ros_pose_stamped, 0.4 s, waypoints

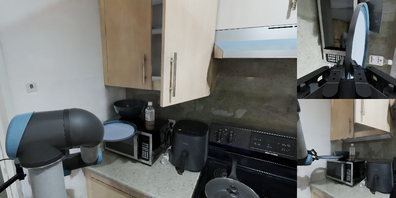R 398 250 329, 90 -27 -33, 32 -9 94, 10. Camera -410 -302 806, 93 28 -23, 28 -96 0
pose: {position: {x: 0.3976, y: 0.2505, z: 0.3295}, orientation: {x: 0.653, y: 0.490, z: 0.343, w: 0.464}}
gripper: {position: 0.0099}

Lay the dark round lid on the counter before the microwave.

pose: {position: {x: 0.3204, y: 0.2678, z: 0.2207}, orientation: {x: 0.626, y: 0.545, z: 0.359, w: 0.426}}
gripper: {position: 0.0001}
